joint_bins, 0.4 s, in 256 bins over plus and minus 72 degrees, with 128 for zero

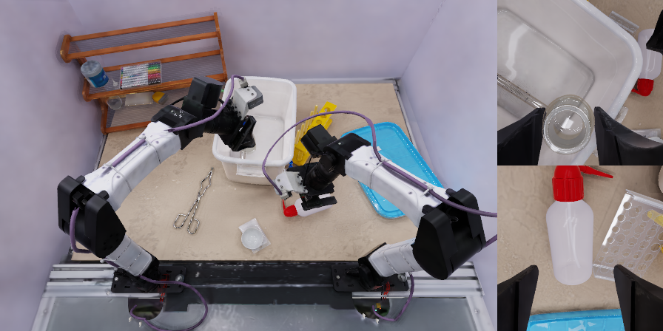R joints 32 81 61 -61 -16 -76, 214 -156 111, -4 31 -95, 95 32 7, 71. L joints -32 91 83 -32 25 14, 331 22 233, 34 -73 -60, -87 -48 10, 46. Camera -143 6 898, 50 2 -87, 0 -100 -2

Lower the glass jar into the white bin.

128 128 128 128 128 128 208 128 128 128 128 128 128 6
